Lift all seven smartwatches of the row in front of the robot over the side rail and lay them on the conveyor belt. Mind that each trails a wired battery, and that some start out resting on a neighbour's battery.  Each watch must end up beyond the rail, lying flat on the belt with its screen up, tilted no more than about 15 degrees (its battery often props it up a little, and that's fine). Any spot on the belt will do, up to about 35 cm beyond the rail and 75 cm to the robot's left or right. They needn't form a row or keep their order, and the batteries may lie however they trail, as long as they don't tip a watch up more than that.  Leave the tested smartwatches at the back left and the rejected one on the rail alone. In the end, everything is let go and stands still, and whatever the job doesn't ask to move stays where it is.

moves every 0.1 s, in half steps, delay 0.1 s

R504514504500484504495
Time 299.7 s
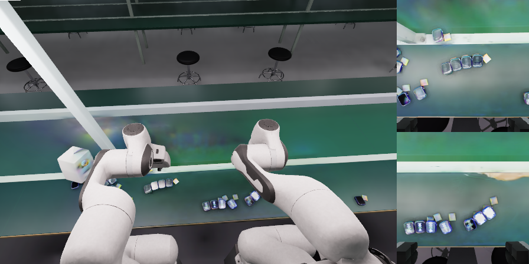C552 R568706364500600500600500508079e577620249 L451704355498600500600502507078e462620240

R509530507503470506495
R515546510503456510495
R517564510503450512500
R515572512501446512500
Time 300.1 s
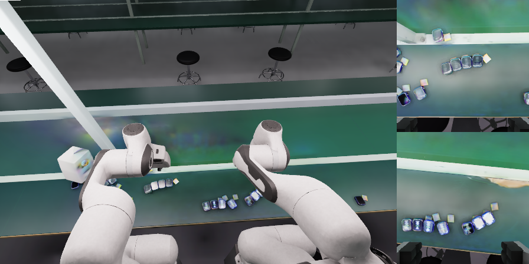C552 R569708365497600503598502521068e578619250 L451704355498600500600502507078e462620240

R514576515501446510500
R514574517501446508500
R516572518501446508500
R518570520501444508500
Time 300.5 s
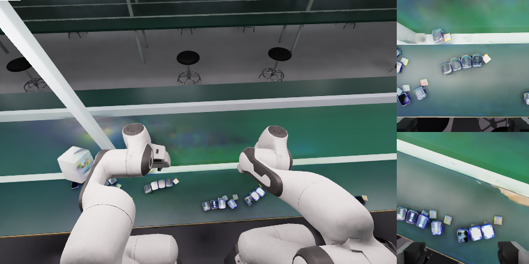C552 R572716367490599504588507546065e581617256 L451704355498600500600502507078e462620240

R520570520501444508500
R520570520501446508500
R520570522501446508500
R519568524501446510500
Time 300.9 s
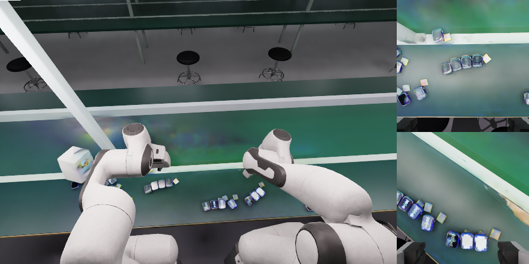C552 R576725369485599502572509569065e585615265 L451704355498600500600502507078e462620240

R519566526501446510500
R519564530501448510500
R522562532501448510500
R524564532501448510500
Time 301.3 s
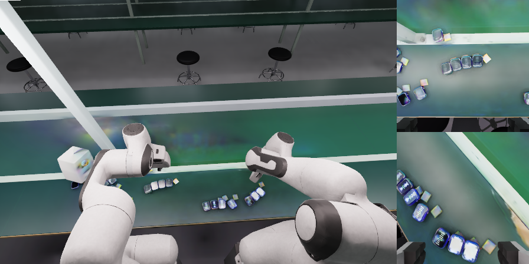C552 R579733371480598500550511586065e586614275 L451704355498600500600502507078e462620240

R525564531501448508500
R527566531503448508500
R529566529503448506500
R531566529503448506500
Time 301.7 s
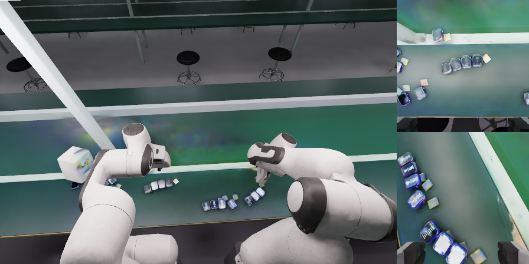C552 R583740373474596496525511596065e585613287 L451704355498600500600502507078e462620240

R533566527503448506500
R535566524501446506500
R534566520499446506500
R534566516499446506500
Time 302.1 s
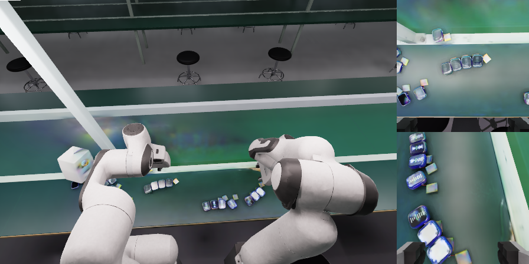C552 R587748376471595493498507600065e579615301 L451704355498600500600502507078e462620240

R536566512499448506500
R539566506499448508500
R540564500499448510500
R537562492499448510500
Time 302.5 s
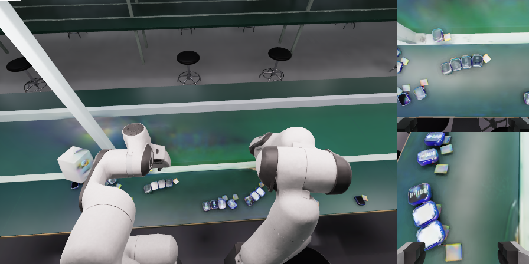C552 R592755377471595486471505596065e573619313 L451704355498600500600502507078e462620240

R537560484501448512500
R529552473501450512500
R523544467501454512500
R515532472499464510500
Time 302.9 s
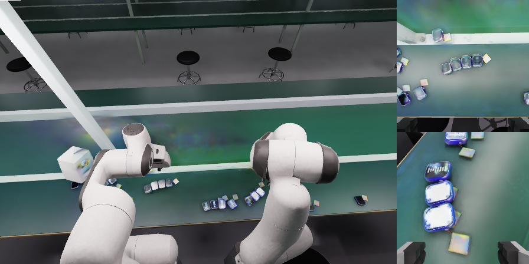C552 R598762374472594480446502584065e572622321 L451704355498600500600502507078e462620240

R509522473499478508500
R505516471497488506500
R505514469496494504500
R505512467496496504500
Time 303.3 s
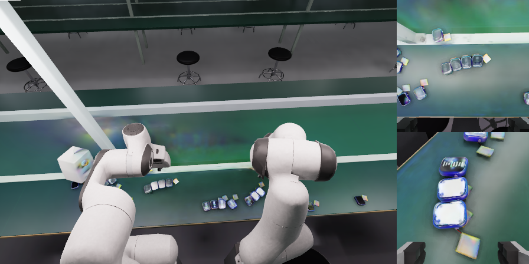C552 R600765371472593478438500578065e572623323 L451704355498600500600502507078e462620240

R505512467
R505510467
R503508468
R503506470
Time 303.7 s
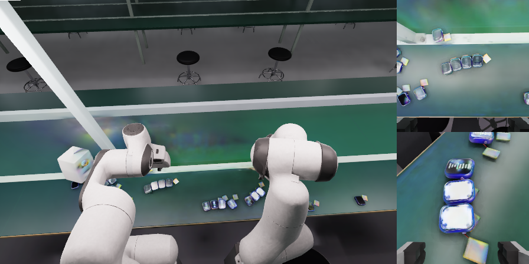C552 R600766368471593476437500578065e573623323 L451704355498600500600502507078e462620240

R501504476
R502504482
R502502486
R503502488
